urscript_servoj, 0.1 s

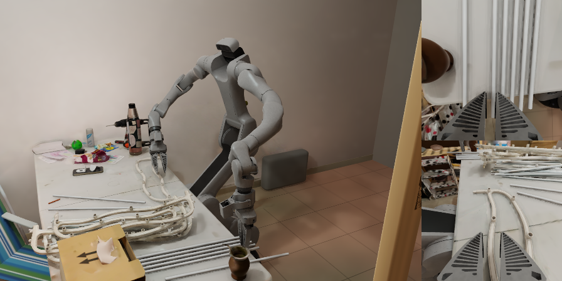R joints -99 -67 -8 -115 23 -12 39, 196 -152 66, 24 66 -71, 94 -33 1, 37. L joints 48 70 35 -69 -14 61 -58, 220 618 46, -4 1 -100, -27 -96 0, 18. Base. Camera 1039 1577 941, -53 -78 -34, -83 56 0
servoj([-1.7198, -1.1675, -0.1474, -2.0024, 0.3994, -0.2026, 0.6810]) # right
rq_move(177) # right
servoj([0.8317, 1.2281, 0.6071, -1.2008, -0.2448, 1.0725, -1.0152]) # left
rq_move(216) # left
set_base([0.000, 0.000, 0.0000])

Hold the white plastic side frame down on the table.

servoj([-1.7191, -1.1675, -0.1489, -2.0024, 0.3986, -0.2026, 0.6810]) # right
rq_move(178) # right
servoj([0.8312, 1.2227, 0.6083, -1.1948, -0.2439, 1.0689, -1.0128]) # left
rq_move(217) # left
set_base([0.000, 0.000, -0.0003])
